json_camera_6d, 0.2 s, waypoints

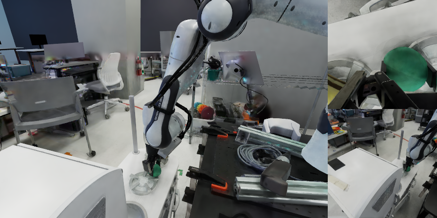R -43 294 814, 1 93 38, -53 32 -78, 54. Camera 627, 0 -92 -38
{"arm": {"position": [-0.043, 0.294, 0.814], "rotation": [0.847, 0.196, -0.495, -0.532, 0.324, -0.782], "gripper": 0.054}}

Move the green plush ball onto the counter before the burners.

{"arm": {"position": [-0.043, 0.290, 0.812], "rotation": [0.847, 0.200, -0.493, -0.532, 0.328, -0.780], "gripper": 0.014}}
